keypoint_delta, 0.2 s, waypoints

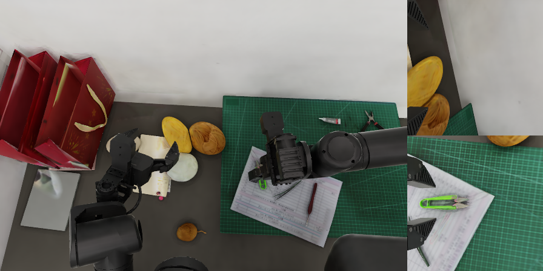R 189 808 140, -1 100 -1, 99 1 10, 49. L -122 740 247, 27 59 76, 94 0 -33, 108. Camera 856, 1 95 32, 100 -1 0

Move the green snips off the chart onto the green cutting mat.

R499519502506500504497499502
